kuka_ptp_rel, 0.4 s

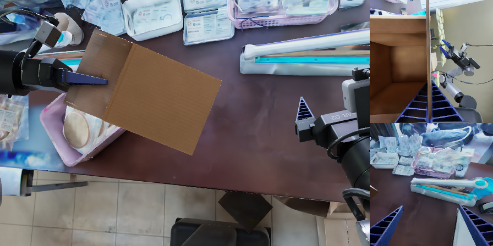R joints -18 -47 -28 -131 -59 92 -83, 438 -328 344, 77 19 -61, 25 -97 1, 103. L joints -58 54 -19 -64 129 87 79, 454 109 401, 3 -95 -30, -10 -30 95, 4. Camera 298 -198 900, 14 25 -96, 5 -97 -25

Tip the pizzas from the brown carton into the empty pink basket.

L: PTP_REL {A1 -18.33, A2 -9.39, A3 -10.40, A4 15.78, A5 -12.40, A6 9.73, A7 10.37}
L: GRIP(0.0)
